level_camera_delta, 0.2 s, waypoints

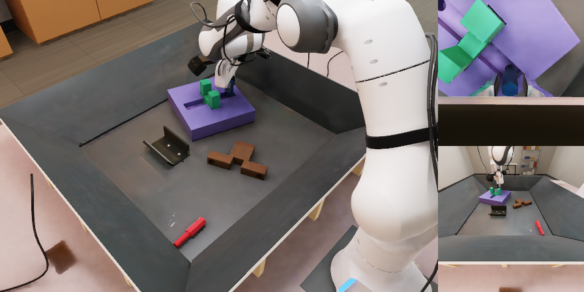R 38 715 979, 0 100 0, 34 0 94, 35. Camera 803, 0 72 70, 100 0 0

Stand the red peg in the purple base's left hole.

R500499498499500500501
